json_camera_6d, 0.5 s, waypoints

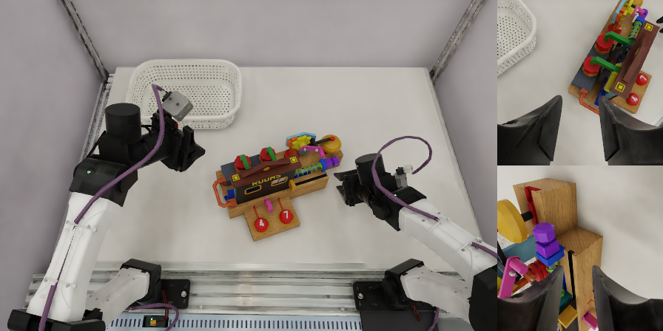R 246 40 975, -2 -22 98, 22 95 21, 34. L -119 -46 797, 64 -34 69, 73 55 -41, 41. Camera 958, -1 -50 -86
{"right": {"position": [0.246, 0.040, 0.975], "rotation": [0.976, -0.216, -0.027, 0.217, 0.952, 0.215], "gripper": 0.034}, "left": {"position": [-0.119, -0.046, 0.797], "rotation": [0.239, -0.763, -0.600, 0.731, 0.548, -0.407], "gripper": 0.041}}

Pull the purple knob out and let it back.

{"right": {"position": [0.249, 0.002, 0.979], "rotation": [0.970, -0.226, -0.085, 0.241, 0.921, 0.307], "gripper": 0.034}, "left": {"position": [-0.118, -0.046, 0.797], "rotation": [0.240, -0.762, -0.601, 0.730, 0.550, -0.405], "gripper": 0.041}}
